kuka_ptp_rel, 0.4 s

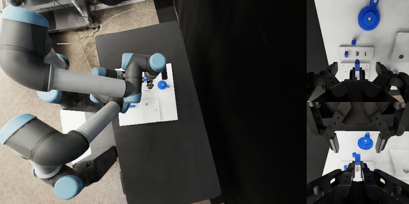R joints -135 -53 106 -174 -125 44, 484 227 89, 70 -10 -70, -15 -99 0, 11. L joints -197 -71 105 -112 -92 -9, 524 222 106, -20 3 -98, -14 -99 0, 83. Camera 500 -19 1081, 2 9 -100, 97 -25 0

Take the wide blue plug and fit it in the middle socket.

R: GRIP(0.0)
L: PTP_REL {A1 -0.09, A2 -0.15, A3 1.09, A4 -1.92, A5 0.07, A6 0.16}
L: GRIP(23.8)
